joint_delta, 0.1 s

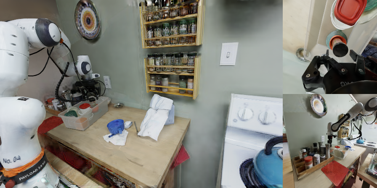R joints 25 27 4 -106 -3 133 0, 563 314 115, 1 1 -100, -48 88 0, 74. Camera -91 -590 519, 78 51 -35, 52 -85 -8

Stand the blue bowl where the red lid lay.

R478409491421514483481497
